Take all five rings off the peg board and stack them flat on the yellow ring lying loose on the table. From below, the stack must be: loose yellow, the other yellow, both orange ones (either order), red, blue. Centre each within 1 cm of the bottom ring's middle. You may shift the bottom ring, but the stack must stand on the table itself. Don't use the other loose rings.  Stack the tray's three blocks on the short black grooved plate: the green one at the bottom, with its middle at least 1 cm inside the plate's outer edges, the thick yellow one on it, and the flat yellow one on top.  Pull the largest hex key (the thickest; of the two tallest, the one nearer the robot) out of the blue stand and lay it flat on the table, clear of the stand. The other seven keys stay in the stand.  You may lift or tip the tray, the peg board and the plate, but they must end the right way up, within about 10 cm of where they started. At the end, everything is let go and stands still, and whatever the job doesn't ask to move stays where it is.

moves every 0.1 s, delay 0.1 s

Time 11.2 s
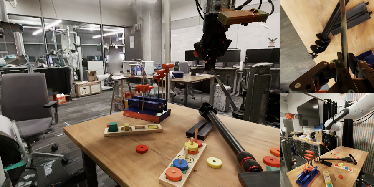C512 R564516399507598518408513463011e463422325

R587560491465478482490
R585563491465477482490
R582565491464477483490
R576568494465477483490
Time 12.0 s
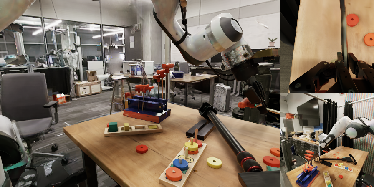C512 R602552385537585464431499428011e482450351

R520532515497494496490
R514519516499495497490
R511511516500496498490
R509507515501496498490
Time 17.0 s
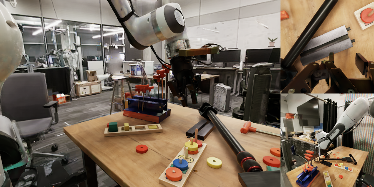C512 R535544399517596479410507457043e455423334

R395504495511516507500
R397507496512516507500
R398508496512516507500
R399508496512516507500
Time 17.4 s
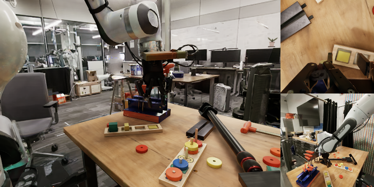C512 R506546401508599488404504471043e448417324

R401508496512516507500
R414511495510514506500
R426514494508512505500
R451516493505508503500
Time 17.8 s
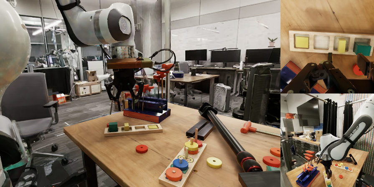C512 R483548403502600497401501483043e444415316

R469518493503505502500
R485513494501503501500
R492509495
R495505496
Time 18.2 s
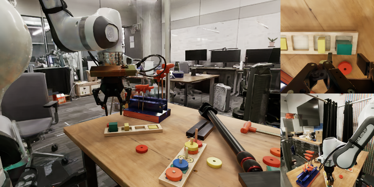C512 R473552402500600500401500488043e443414315

R495504497
R495504497
R495504497
R496504498
R497503499
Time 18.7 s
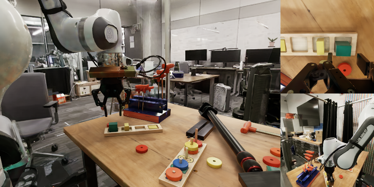C512 R473553402500600500401500489043e443414315

R498502500
R500501500
hold
hold
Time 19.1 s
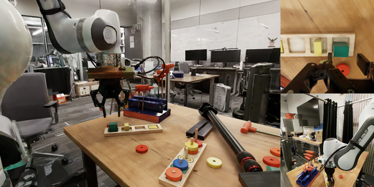C512 R472554402500600500401500489043e443414315

hold
hold
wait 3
R501513501
R501526501
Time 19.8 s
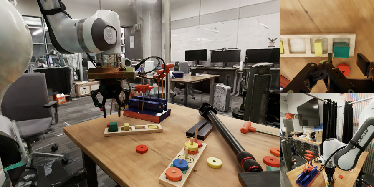C512 R472554402500600500401500489043e443415317

R501531500
R500531499
R500522500
R500512501
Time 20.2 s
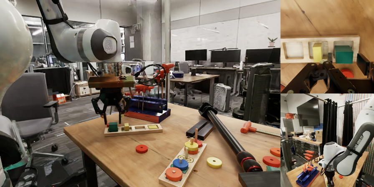C512 R472562401500600500400500491043e443416322

R500504501
R499499502
R499498502
R499498502
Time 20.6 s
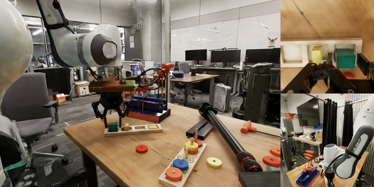C512 R472564401500600500400500490043e444417324

R499498502
R499499502
R500499501500500500460
R500500500500500500460
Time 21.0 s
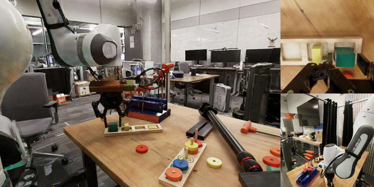C512 R472563402500600500401500489040e443417324

R501500499500501500460
R501501499500501500468
R500496495500501500468
R500491492500501500468
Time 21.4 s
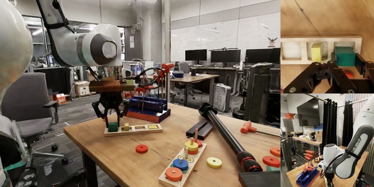C512 R472563402500600500401500489032e443416324

R499483490
R499475488
R503471488
R508470487499502500490
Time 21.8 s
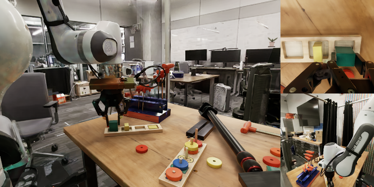C512 R473560402500600501401500489032e444416321

R531470486499510500490
R553471485498517499490
R575472485498523499490
R588472486497527499490
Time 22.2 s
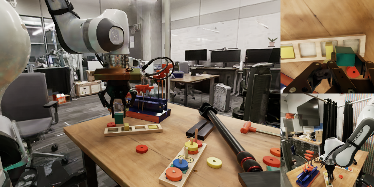C512 R484552400499600503400499501032e445414315

R593478488497529499490
R594484490496529499490
R594496492496529500490
R594506494496530500490
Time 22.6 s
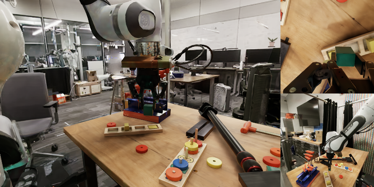C512 R512544396500600504404499529032e450415316

R594516496496530501490
R594522497495530501490
R580527499495525501490
R566529501495520501490
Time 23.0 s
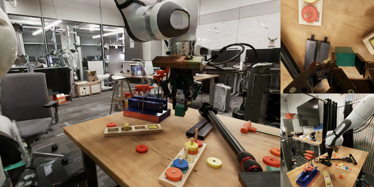C512 R538547393501600503416499555032e457420327

R542529503496513501490
R525526503497508501490
R512517503497504501490
R505509503498503501490
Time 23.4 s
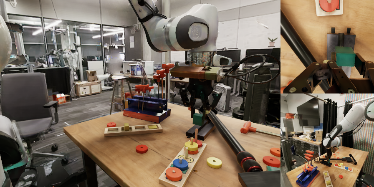C512 R548555393500600501422500562032e464426336

R503503503
R502500502
hold
hold
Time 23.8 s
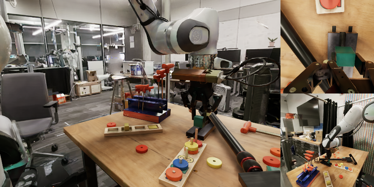C512 R549556393501600501422500563032e465427337

hold
hold
hold
hold
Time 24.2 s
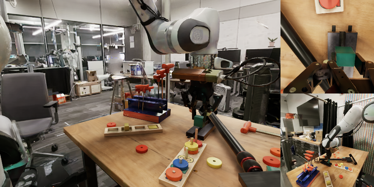C512 R549556394500600500423500564032e465428338

hold
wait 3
R499504499
R499508500500499500490
R499510500
